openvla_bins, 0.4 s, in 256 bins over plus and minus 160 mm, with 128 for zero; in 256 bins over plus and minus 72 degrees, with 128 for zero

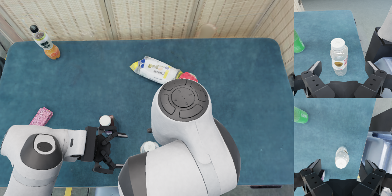R 58 123 577, 3 37 93, 17 91 -37, 85. L -76 175 665, 82 22 52, -2 93 -37, 85. Camera 875, -2 -39 -92

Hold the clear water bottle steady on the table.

107 138 146 128 127 125 255 135 145 161 129 141 105 255
